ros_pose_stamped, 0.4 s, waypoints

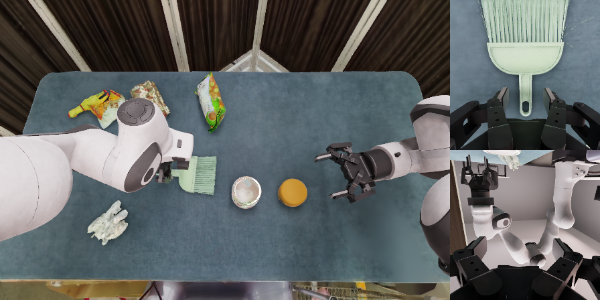R 412 -287 202, -25 96 11, -97 -26 0, 85. L 486 116 58, 0 0 -100, -100 8 0, 46. Camera 228 -46 826, 38 0 -93, -1 -100 0
right_pose: {position: {x: 0.4118, y: -0.2867, z: 0.2018}, orientation: {x: -0.530, y: 0.408, z: 0.590, w: 0.453}}
right_gripper: {position: 0.0849}
left_pose: {position: {x: 0.4862, y: 0.1158, z: 0.0585}, orientation: {x: 0.677, y: -0.736, z: 0.000, w: 0.003}}
left_gripper: {position: 0.0464}

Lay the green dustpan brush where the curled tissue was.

right_pose: {position: {x: 0.4115, y: -0.2865, z: 0.2017}, orientation: {x: -0.530, y: 0.409, z: 0.589, w: 0.453}}
right_gripper: {position: 0.0850}
left_pose: {position: {x: 0.4882, y: 0.1184, z: 0.0228}, orientation: {x: 0.682, y: -0.732, z: -0.002, w: 0.002}}
left_gripper: {position: 0.0463}
